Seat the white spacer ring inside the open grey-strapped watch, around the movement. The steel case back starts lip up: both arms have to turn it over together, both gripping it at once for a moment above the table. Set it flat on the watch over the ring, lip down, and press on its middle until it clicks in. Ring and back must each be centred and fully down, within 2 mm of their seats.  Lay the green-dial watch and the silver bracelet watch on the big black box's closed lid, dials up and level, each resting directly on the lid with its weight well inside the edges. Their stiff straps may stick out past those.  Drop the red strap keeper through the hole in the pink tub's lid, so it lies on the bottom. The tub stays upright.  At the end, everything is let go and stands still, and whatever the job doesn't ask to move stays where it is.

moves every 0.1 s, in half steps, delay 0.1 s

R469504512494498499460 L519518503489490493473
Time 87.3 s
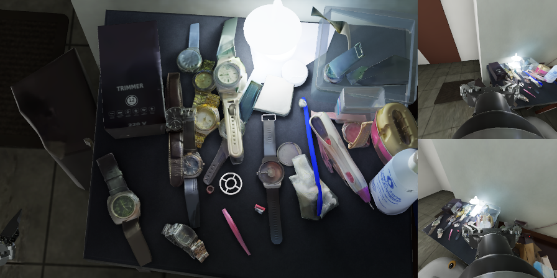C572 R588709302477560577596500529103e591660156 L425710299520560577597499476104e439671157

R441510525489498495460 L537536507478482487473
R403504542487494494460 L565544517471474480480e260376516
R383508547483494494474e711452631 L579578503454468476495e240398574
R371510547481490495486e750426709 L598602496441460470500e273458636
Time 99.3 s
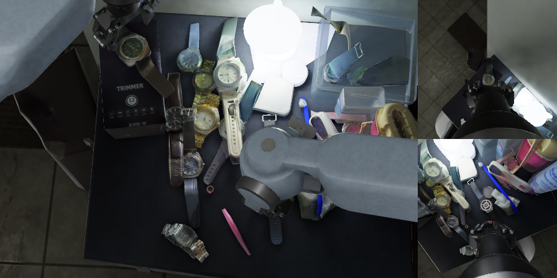C572 R521776308500600499584500445018e600665286 L465744374494600507574500567070e419653295

hold
hold
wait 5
R500468500 L509500466505498503490
R500436500 L519500433507494507490
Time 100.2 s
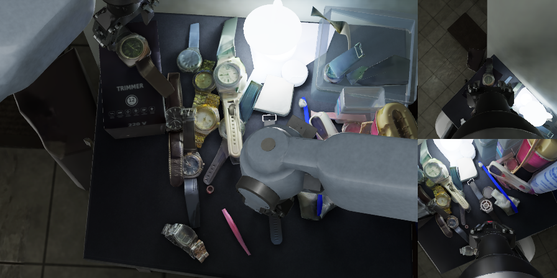C572 R521776308500600499584499446018e601664286 L465743373493599508573500568069e418654295

R515402522500506500500 L537506392510496511493
R534390538500512500500e544464496 L549504374512496512500
R560408566500524498500e546470485 L553504361512498512500
R573432574498532498500 L553504363512496512500e490494497
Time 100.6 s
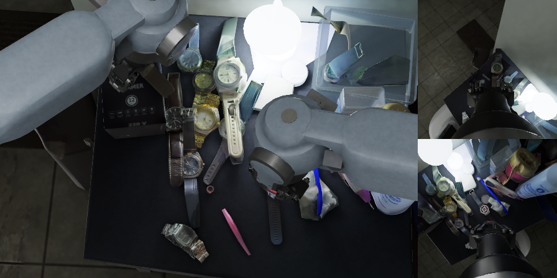C572 R526758313501600498580498440018e607658286 L470744353484597515568500573061e412656289

R587444585497536496500 L549512364510496513500e505468521
R591448588497536494500 L542514371512496512500
R598456579497536496500e528486482 L545526374500496498500
R607464570497538496500e529496476 L544538372486498484500
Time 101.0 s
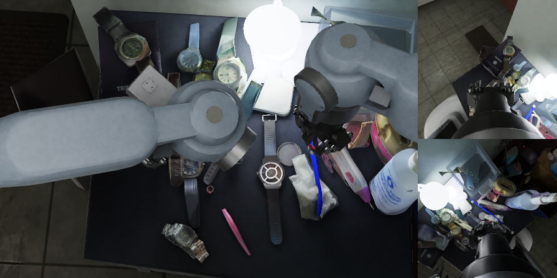C572 R543747329502600495563495422018e614652283 L479747326476595521564499577061e412654291

R617484544495538495500 L537548379483494478500
R617498526495536497500 L538552383483492478500
R602506508495528497500 L531548405485494482500
R583508502495522497500e523508466 L524544426488494486500
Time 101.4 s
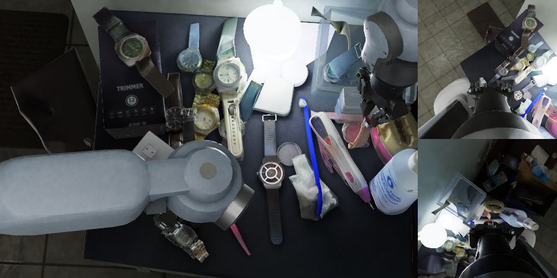C572 R569745337504600491539490409018e621651277 L487758300490599508560500580061e408663283

R548506499498514498500e512516474 L513534462495496493500
R534504497498510500500 L506528485
R516500498 L502516502
R508496499 L502506500
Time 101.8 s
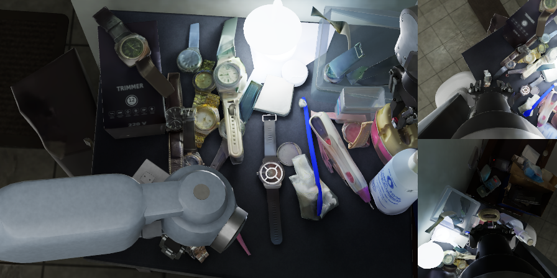C572 R575746337503599490533489406018e624652273 L489763295493600506558500581061e407667278

R500496500
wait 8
R511518505502504500500 L496526501498498500500
R520536511502508500500 L492552501
R521540505500506498500 L490552499
